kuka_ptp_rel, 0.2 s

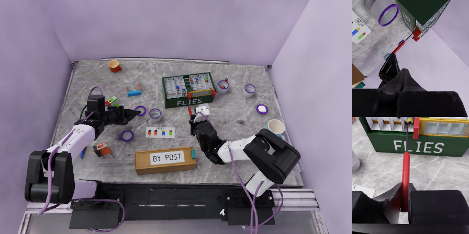R joints 44 93 26 50 30 8, 333 -90 98, 94 22 -25, 23 -97 1, 12. L joints -4 77 38 -3 33 -98, 332 159 161, 59 -59 -55, 71 6 70, 0. Camera -164 16 965, 51 -3 -86, -1 -100 2

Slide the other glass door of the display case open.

R: PTP_REL {A1 -0.18, A2 0.29, A3 0.17, A4 0.13, A5 -0.14, A6 -0.07}
R: GRIP(0.0)
